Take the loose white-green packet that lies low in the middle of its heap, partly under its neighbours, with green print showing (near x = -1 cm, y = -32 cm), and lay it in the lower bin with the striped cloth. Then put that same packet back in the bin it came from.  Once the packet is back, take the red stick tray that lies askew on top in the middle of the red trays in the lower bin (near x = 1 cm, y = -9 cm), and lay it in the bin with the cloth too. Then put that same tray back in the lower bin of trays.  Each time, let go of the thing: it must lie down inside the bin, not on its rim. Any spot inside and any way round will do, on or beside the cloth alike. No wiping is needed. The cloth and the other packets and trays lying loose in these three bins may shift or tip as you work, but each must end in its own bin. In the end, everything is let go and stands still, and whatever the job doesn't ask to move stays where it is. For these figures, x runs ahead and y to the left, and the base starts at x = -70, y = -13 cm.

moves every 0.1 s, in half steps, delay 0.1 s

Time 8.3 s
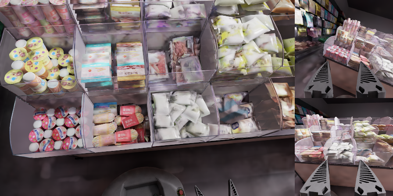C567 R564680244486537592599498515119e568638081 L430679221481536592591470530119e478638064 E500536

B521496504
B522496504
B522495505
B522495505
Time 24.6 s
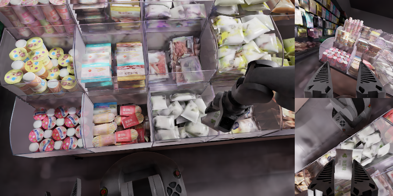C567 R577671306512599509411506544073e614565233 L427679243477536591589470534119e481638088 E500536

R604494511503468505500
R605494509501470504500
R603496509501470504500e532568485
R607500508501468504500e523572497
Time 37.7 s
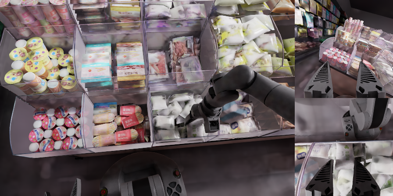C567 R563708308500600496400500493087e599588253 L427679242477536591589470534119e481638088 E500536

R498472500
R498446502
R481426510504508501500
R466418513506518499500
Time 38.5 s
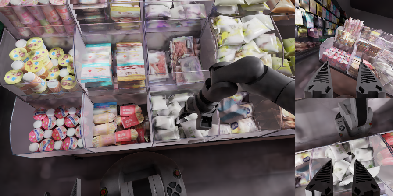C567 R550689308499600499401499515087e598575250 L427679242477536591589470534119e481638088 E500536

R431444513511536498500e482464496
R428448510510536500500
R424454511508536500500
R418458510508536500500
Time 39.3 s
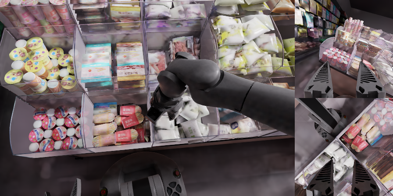C567 R515673310500600508423495564081e579565252 L427679242477536591589470534119e481638088 E500536

R401516504502536500492
R407526503502536500492
R421556503502532500492
R436582504502526500500
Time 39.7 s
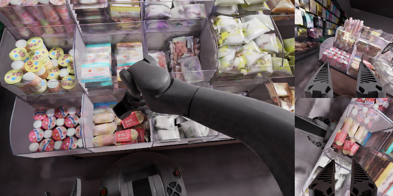C567 R496676311502600509443493582066e561570256 L427679242477536591589470534119e481638088 E500536

R461602501502522502500
R475610500500518502500
R487594501500514502500
R490576500500510502500
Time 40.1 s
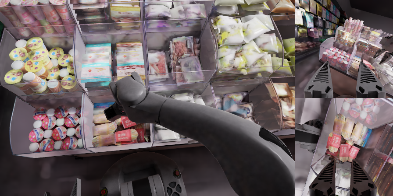C567 R489694312502599510455492589064e552582258 L427679242477536591589470534119e481638088 E500536

R492550500500508502500
R492536500500506502500e495538505
R494518501e499526504
R503510503
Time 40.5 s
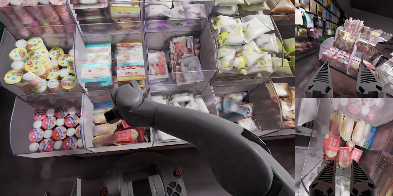C567 R487704311501600509460492591064e550590259 L427679242477536591589470534119e481638088 E500536

R501502504
R499500504
R499500504
R499500504
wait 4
R495524505
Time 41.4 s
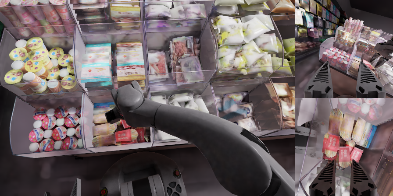C567 R487704312501600510460492591064e550592259 L427679242477536591589470534119e481638088 E500536

R490548506
R490552500
R496544499500500498500
R500536502
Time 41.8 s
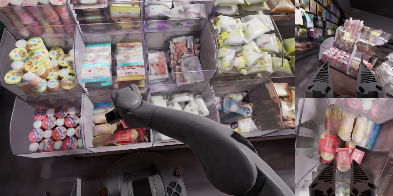C567 R486712313501599510461491592064e548598259 L427679242477536591589470534119e481638088 E500536

R500534502
R502534502
R500534500
R500522500
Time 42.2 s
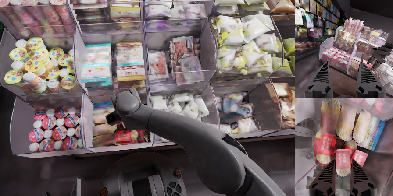C567 R486718314502599510461491592064e546602258 L427679242477536591589470534119e481638088 E500536

R500510500
R502502500500500500495
R502502500500500500495
R502502500500500500492
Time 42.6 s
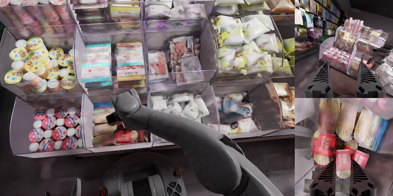C567 R486720314502599510461491592061e546604258 L427679242477536591589470534119e481638088 E500536

R502502498500500500495
R500502498500500500495
R500482498500500500506
R501464496
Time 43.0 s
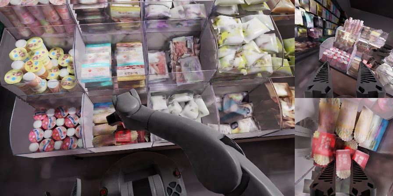C567 R486720314502599511461491591060e546603258 L427679242477536591589470534119e481638088 E500536

R501448496
R501440496
R505422497e521458505
R507408497e528450504
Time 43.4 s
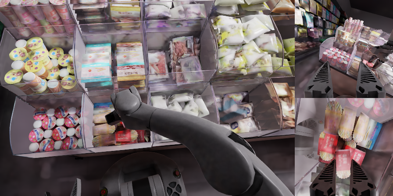C567 R486710312502599510460491591060e548596259 L427679242477536591589470534119e481638088 E500536

R516402502
R514396501
R510392500
R509392496
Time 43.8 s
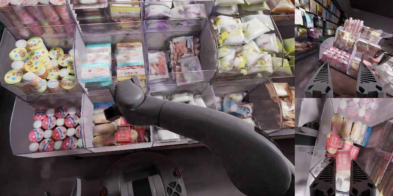C567 R489692312502599510460491591060e553586259 L427679242477536591589470534119e481638088 E500536

R504430499
R498470500
R499494496
R499496496
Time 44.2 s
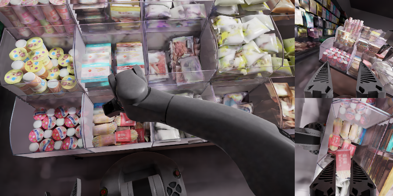C567 R490682312502599511461491591060e555579258 L427679242477536591589470534119e481638088 E500536

R497494497
R497494497
R498496498
hold
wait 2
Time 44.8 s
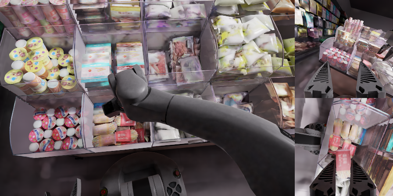C567 R490681311502599511461491592060e556578258 L427679242477536591589470534119e481638088 E500536

hold
R521486497498498502500
R543472493496496501500
R573460494496494501500
R594456495498492502500
R606466502
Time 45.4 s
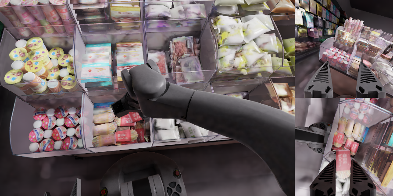C567 R500676309501600507458494591060e566573257 L427679242477536591589470534119e481638088 E500536

R612480505498498502500
R613492509
R611496507
R610496505498498502500
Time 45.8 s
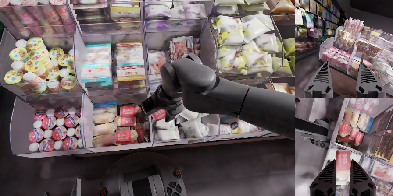C567 R523673309500600506457495590060e585568253 L427679242477536591589470534119e481638088 E500536

R610494505
R612496505498498502500
R610496505
R609496507498498502500
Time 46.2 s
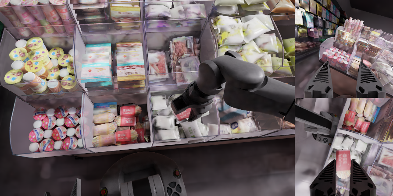C567 R546673310500600504456497590060e601568246 L427679242477536591589470534119e481638088 E500536

R610496505
R611496507500498502500
R611496507500498502500
R611496507498498502500e541512464
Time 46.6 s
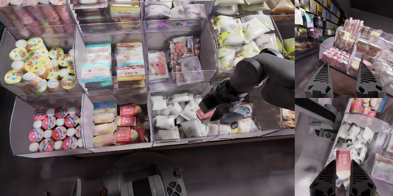C567 R569673310500600502454498589060e613572238 L427679242477536591589470534119e481638088 E500536

R612498505e534514469
R611498509500498502500
R612504505498498502500
R597540500497498495500
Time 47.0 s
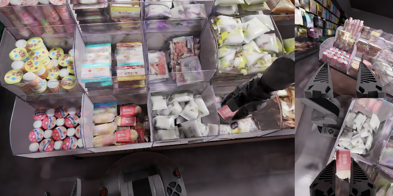C567 R591672311498600500453499588060e620576232 L427679242477536591589470534119e481638088 E500536

R579572494496498491500
R544602487494498488500
R516616485493500486500
R500622482493500486500
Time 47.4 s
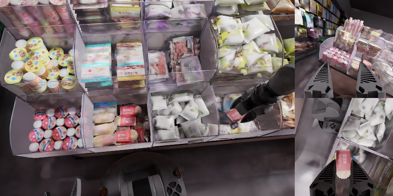C567 R603686311504600498453503588060e622581233 L427679242477536591589470534119e481638088 E500536

R496622481494498488500
R492610480495498493500e491550521
R492602480e494552515
R501586478
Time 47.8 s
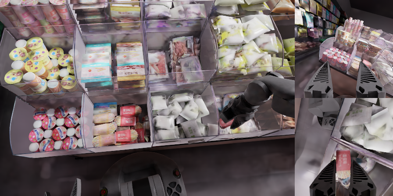C567 R601707309510599496453508588060e618588238 L427679242477536591589470534119e481638088 E500536

R507564485
R507542495
R507532495
R506518499
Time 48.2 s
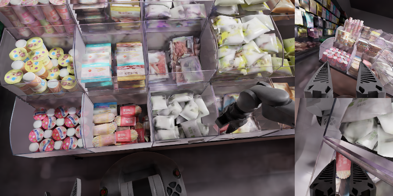C567 R601718306510599495453509588060e618593240 L427679242477536591589470534119e481638088 E500536

R506510501
R504506501
R502504500
R502504500
R502504500
R502504500
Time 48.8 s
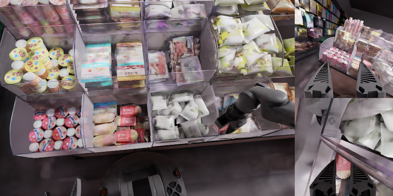C567 R601719306510599495453509588060e617594240 L427679242477536591589470534119e481638088 E500536

hold
hold
hold
hold
R500500500500500500514
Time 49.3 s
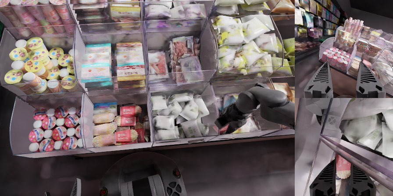C567 R601720306510599495453509588060e617594240 L427679242477536591589470534119e481638088 E500536

R500500500500500500508
hold
hold
hold
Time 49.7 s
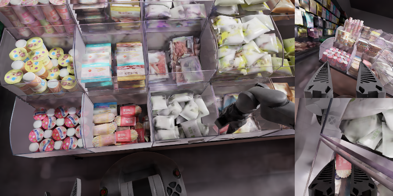C567 R602720306510599495453509588068e617594240 L427679242477536591589470534119e481638088 E500536

hold
R498476502
R495450503
R495430505
R495424505
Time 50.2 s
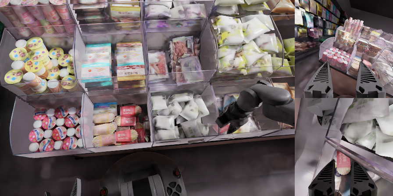C567 R601714307510599495453509588068e618592239 L427679242477536591589470534119e481638088 E500536

R495452503
R498482502
R503498497
R503498497
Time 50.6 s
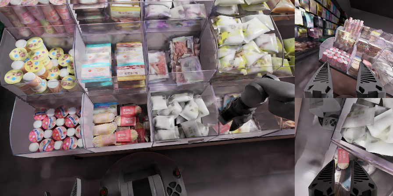C567 R600706308510599496452509587068e619588238 L427679242477536591589470534119e481638088 E500536

R503498497
hold
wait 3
R504520499502498500500
R509540498
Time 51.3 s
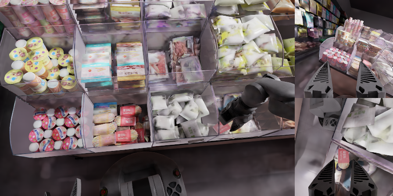C567 R600707307510599496453509588068e619588238 L427679242477536591589470534119e481638088 E500536

R507546495
R507540495
R504534499
R502532500
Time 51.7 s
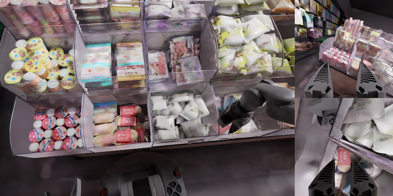C567 R602714307510599496453508588068e619591238 L427679242477536591589470534119e481638088 E500536

R500532500
R500532498
R500522500
R498510502
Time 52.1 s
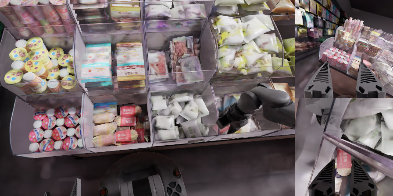C567 R602719306510599496453509588068e618593239 L427679242477536591589470534119e481638088 E500536

R497504503500496500495
R497502503500496500495
R498502502500496500492
R496504501500498500492
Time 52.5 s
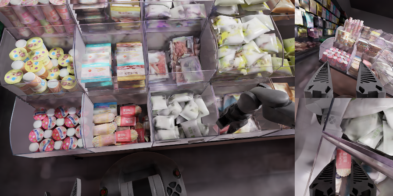C567 R603720306510599496452509588062e618594239 L427679242477536591589470534119e481638088 E500536

R496502501500498500492
R498502502500498500492
R500502500500500500495e505508497
R500500500500500500506e505508497
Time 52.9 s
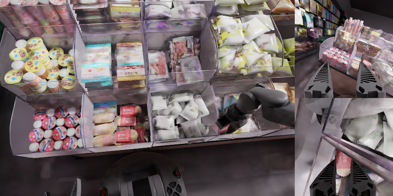C567 R602720307510599496451508587060e618594240 L427679242477536591589470534119e481638088 E500536

R503484495
R498462500
R496446507
R498440510
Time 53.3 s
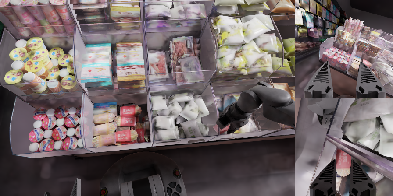C567 R602716306510599495451509587060e619593239 L427679242477536591589470534119e481638088 E500536

R499420512
R499404512
R496394516
R494392515
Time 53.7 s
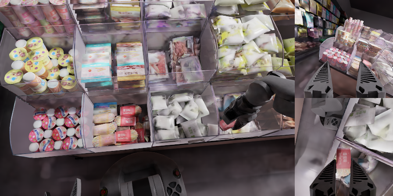C567 R602700307511599495452510587060e620587236 L427679242477536591589470534119e481638088 E500536

R494390515
R496388518
R495430513
R496472509e497480497
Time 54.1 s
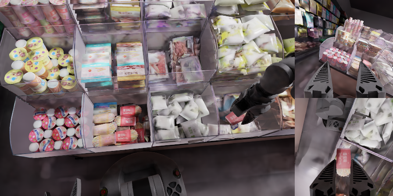C567 R602681309511599495452510587060e620582235 L427679242477536591589470534119e481638088 E500536

R495492503e496486499
R496490509
R494492507
R495494505
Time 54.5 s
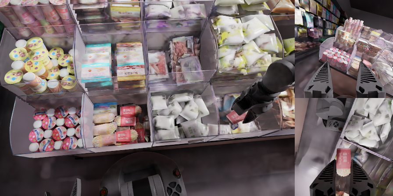C567 R602679309511599495452510587060e620579235 L427679242477536591589470534119e481638088 E500536

R498496502
hold
hold
hold
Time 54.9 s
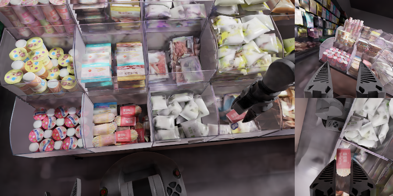C567 R602679310510599496452509587060e620579234 L427679242477536591589470534119e481638088 E500536

hold
R477486501503498505500
R457472500505498507500
R428464502506498510500
R407466501508500508500
R395480501507502504500e473454512
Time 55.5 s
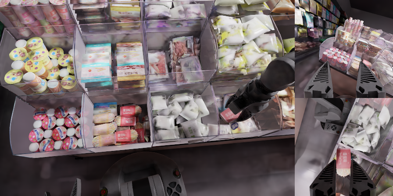C567 R591674310505600499450504587060e619576234 L427679242477536591589470534119e481638088 E500536

R391492502e457450525
R397498503505502497500
R394506498
R395510494503504497500
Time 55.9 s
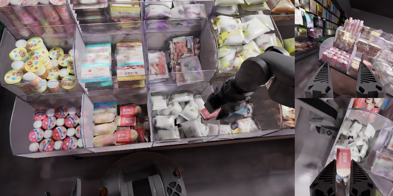C567 R568671310503600503452499588060e611569238 L427679242477536591589470534119e481638088 E500536

R397510495
R397512495503502497500
R396512497503504497500e422482537
R397512495e416488534
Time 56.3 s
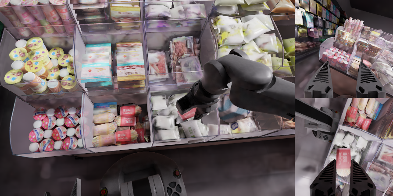C567 R545671310504600506454496589060e599565246 L427679242477536591589470534119e481638088 E500536

R395510501503502497500
R394512498505504497500
R394512496505504497500
R396512499
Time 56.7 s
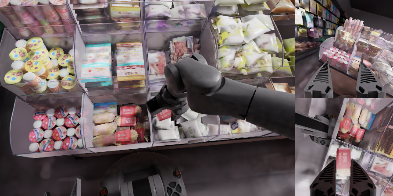C567 R523671310505600509456494590060e581564252 L427679242477536591589470534119e481638088 E500536

R396512499502504498500
R394518496502506498500
R394522496
R407550495501502496500
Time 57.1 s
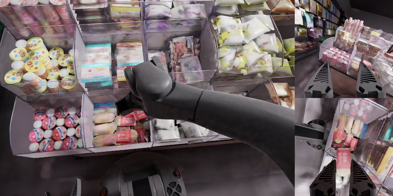C567 R500671310505599511459491591060e563569255 L427679242477536591589470534119e481638088 E500536

R419576496503502497500
R449602499
R475616500
R497622503
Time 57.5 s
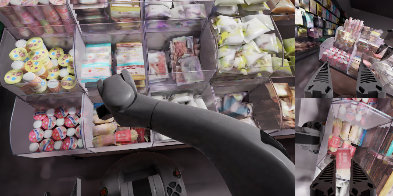C567 R486685311506599513460490591060e548580257 L427679242477536591589470534119e481638088 E500536

R505624505
R505612503
R506602501e495584503
R505578503e498570502
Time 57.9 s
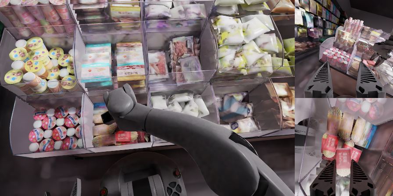C567 R486706313506599513460490591060e546595258 L427679242477536591589470534119e481638088 E500536

R511566498
R508544502
R504534501
R502520502
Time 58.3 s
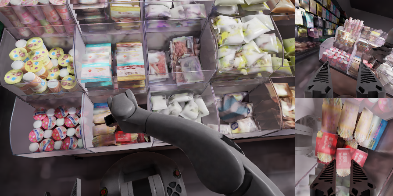C567 R487717313506599512460491591060e545604258 L427679242477536591589470534119e481638088 E500536

R502512502
R504506501
R504506501
R504506501
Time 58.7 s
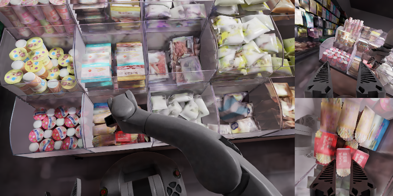C567 R486718313506599512460491591060e545605258 L427679242477536591589470534119e481638088 E500536

R503506503
R502504500
hold
hold
